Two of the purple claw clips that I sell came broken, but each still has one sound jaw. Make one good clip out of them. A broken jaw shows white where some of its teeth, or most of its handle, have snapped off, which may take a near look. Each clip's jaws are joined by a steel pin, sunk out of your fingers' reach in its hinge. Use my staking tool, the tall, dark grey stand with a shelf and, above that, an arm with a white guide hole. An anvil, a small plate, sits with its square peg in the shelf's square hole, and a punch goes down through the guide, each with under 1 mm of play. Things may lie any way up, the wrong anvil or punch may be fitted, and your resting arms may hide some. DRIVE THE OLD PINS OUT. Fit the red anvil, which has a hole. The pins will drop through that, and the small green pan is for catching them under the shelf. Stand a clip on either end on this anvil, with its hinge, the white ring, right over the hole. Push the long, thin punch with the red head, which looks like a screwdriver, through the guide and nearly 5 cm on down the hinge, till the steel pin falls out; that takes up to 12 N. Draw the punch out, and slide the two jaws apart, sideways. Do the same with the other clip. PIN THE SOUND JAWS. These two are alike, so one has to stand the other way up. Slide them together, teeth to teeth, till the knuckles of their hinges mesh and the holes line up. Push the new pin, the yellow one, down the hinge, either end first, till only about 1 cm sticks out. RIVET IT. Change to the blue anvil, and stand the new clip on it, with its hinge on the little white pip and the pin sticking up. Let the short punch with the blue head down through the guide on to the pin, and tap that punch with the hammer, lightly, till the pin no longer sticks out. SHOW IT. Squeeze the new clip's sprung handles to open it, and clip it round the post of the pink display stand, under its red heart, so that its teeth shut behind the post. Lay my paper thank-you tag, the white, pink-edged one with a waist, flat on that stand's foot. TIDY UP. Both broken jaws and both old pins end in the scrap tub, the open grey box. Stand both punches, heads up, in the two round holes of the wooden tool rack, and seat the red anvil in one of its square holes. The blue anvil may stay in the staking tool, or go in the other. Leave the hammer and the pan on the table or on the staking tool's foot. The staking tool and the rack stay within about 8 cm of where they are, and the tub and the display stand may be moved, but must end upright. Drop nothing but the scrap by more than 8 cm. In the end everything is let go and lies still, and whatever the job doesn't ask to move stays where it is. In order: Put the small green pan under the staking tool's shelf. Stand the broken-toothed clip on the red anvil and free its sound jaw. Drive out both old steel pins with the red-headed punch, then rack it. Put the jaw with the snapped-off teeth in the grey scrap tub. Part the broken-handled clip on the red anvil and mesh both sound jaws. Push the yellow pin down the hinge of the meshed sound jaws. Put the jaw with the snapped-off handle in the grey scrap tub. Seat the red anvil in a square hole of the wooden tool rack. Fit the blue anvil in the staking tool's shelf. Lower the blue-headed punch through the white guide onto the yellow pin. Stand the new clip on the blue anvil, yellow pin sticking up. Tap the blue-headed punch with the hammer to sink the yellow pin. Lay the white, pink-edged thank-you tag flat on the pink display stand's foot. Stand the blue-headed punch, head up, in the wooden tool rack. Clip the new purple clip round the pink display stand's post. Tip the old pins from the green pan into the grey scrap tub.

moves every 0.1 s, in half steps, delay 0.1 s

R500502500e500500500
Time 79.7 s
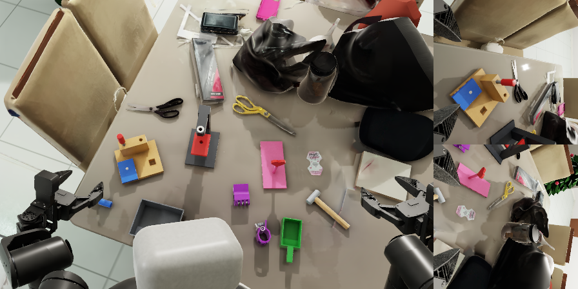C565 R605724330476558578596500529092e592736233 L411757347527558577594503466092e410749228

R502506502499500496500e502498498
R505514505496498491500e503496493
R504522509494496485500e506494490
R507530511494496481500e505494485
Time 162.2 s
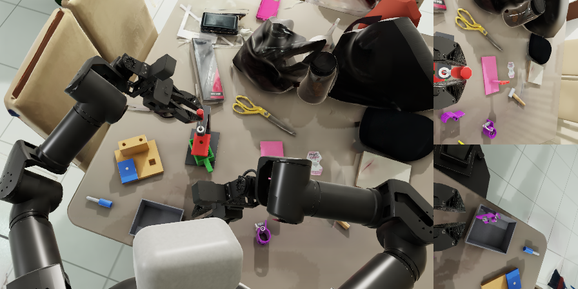C565 R488749309443581492487501599014e600690289 L495726377575565489485500401018e402701314

R507498503500496500500
R507496503
R507496505500496500500
R505496505
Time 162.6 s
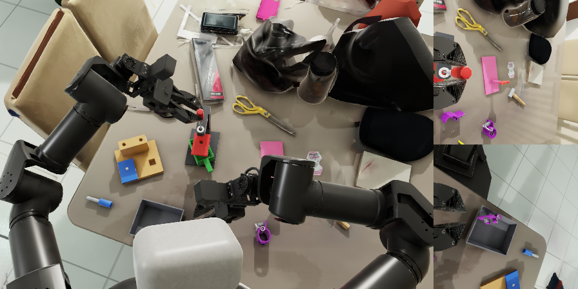C565 R489749309443581490484501599014e601689288 L495726377575565489485500401018e402701314

R503498503
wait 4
R498500502e502500500
R493498504498498502500e500500500
R485496506497496507500e497500503
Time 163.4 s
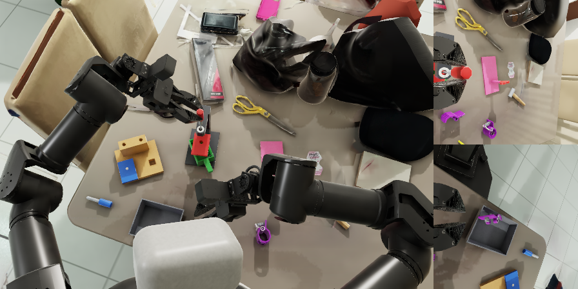C565 R489748310442581489483502599014e601689288 L495726377575565489485500401018e402701314

R479496507496494509500e495500505
R473496508494494512500e492502508
R470496511494494512500e490502510
R468496513493492514500e489502513
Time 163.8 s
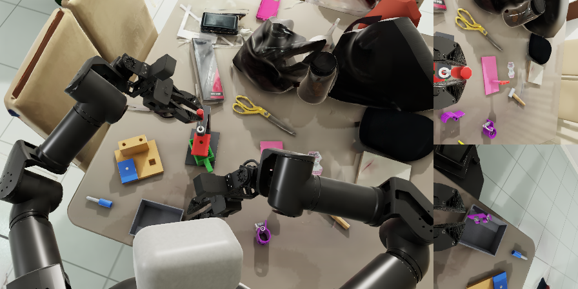C565 R484747311437576484479503598014e600689289 L495726377575565489485500401018e402701314

R467496516493488516500e487500513
R471500519495488513500e485500516
R476502520497488513500e485502516
R480504519497486515500e485502516
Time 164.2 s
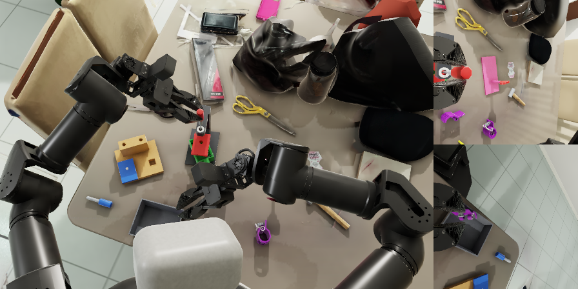C565 R477745314430567475470504595014e597689292 L495726377575565489485500401018e402701314

R486510520497484515500e483500516
R496518519501482512500e481500517
R506524517502480510500e481500517
R513528513504478509500e479500517
